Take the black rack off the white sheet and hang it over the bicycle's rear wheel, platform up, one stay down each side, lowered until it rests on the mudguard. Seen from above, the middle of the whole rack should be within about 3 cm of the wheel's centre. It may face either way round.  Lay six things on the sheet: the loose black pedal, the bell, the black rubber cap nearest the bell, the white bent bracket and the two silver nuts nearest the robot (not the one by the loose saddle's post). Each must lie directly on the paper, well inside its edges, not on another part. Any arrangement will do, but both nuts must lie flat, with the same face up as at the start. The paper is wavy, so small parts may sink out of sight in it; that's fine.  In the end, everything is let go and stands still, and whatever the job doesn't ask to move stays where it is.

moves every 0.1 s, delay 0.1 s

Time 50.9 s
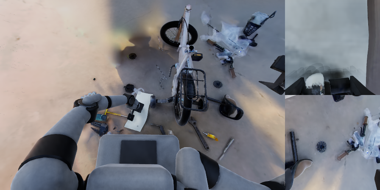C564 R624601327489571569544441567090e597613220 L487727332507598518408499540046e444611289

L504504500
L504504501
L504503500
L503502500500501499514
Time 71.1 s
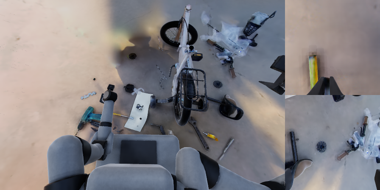C564 R624601327489571569544441567089e597613220 L437720342497597523597509476006e446658254

L531503486499513501495e500506484
L534503487499513500495
L535501489500514500495
L531501489500514500495
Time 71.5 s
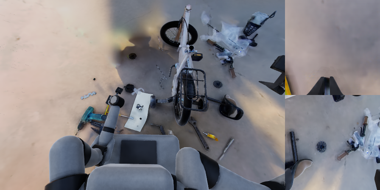C564 R624601327489571569544441567090e597613220 L449720338500597523592509461006e445659249

L531502488500514500495
L533501487500515501495
L533501488499514501495
L533501488499514500495
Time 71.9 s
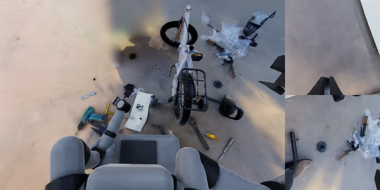C564 R624601327489571569544441567090e597613220 L464720333505597522581509442006e443659246

L532500490500514500495e502501496
L531499491500514500495e504501496
L534500490500514500495
L538502488500516500495
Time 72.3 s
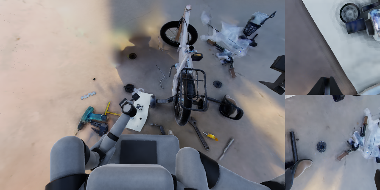C564 R624601327489571569544441567090e597613220 L476720329508597521568510428006e443659245

L530502491500514500495
L525502492500515500495
L524502494500516501495
L518502493500513501495
